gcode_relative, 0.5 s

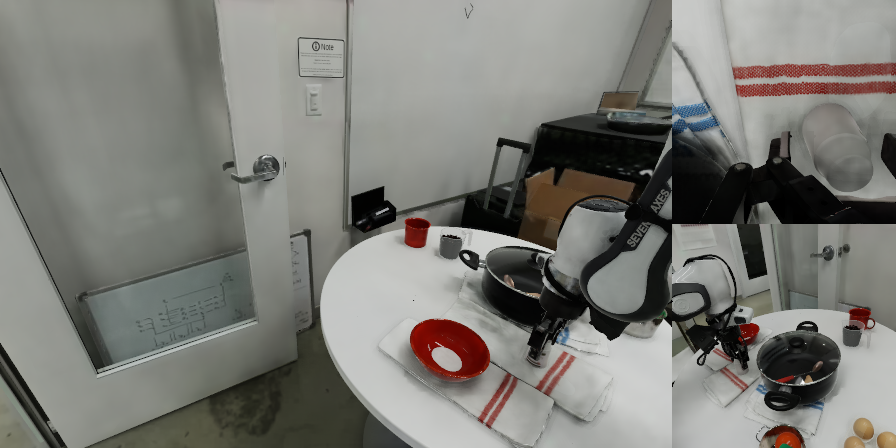R 485 54 45, 0 0 -100, 0 100 0, 66. Camera 345 714 602, 71 -53 -46, -59 -81 1

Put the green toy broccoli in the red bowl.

G91 G1 X-0.5 Y-3.1 Z78.7 A0.0 B-0.1 C0.4 S65.5
